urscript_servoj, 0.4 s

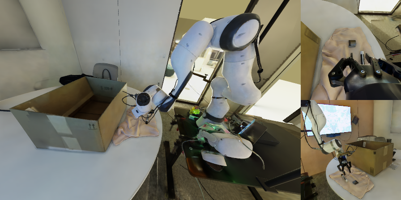R joints 19 30 -9 -126 -51 134 -37, 502 -30 70, -1 -63 -78, -100 0 1, 53. Camera 454 536 553, 4 -85 -53, -98 -13 14
servoj([0.3266, 0.5211, -0.1504, -2.1996, -0.8875, 2.3358, -0.6437])
rq_move(100)

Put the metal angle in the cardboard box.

servoj([0.2457, 0.5148, -0.1959, -2.2163, -0.9443, 2.4597, -0.7174])
rq_move(85)
